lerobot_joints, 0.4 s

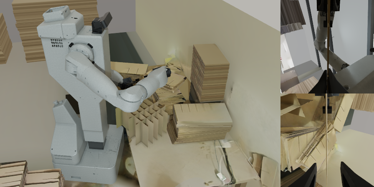R joints -79 -40 92 105 27 49 17, 454 97 455, -32 76 -56, -32 47 82, 35. L joints -39 38 -7 -108 91 33 72, 263 197 318, 39 -72 57, -32 47 82, 2. Camera 514 -1540 1420, -8 82 -56, 99 10 0
{"right_j1.pos": -79.4, "right_j2.pos": -40.0, "right_j3.pos": 92.4, "right_j4.pos": 105.0, "right_j5.pos": 27.2, "right_j6.pos": 48.8, "right_j7.pos": 17.2, "right_grip.pos": 39, "left_j1.pos": -39.2, "left_j2.pos": 38.2, "left_j3.pos": -7.3, "left_j4.pos": -107.8, "left_j5.pos": 91.0, "left_j6.pos": 33.4, "left_j7.pos": 72.0, "left_grip.pos": 2}

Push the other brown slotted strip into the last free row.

{"right_j1.pos": -77.6, "right_j2.pos": -36.9, "right_j3.pos": 93.3, "right_j4.pos": 104.6, "right_j5.pos": 29.1, "right_j6.pos": 46.0, "right_j7.pos": 17.2, "right_grip.pos": 41, "left_j1.pos": -39.2, "left_j2.pos": 38.2, "left_j3.pos": -7.3, "left_j4.pos": -107.8, "left_j5.pos": 91.0, "left_j6.pos": 33.4, "left_j7.pos": 72.0, "left_grip.pos": 0}
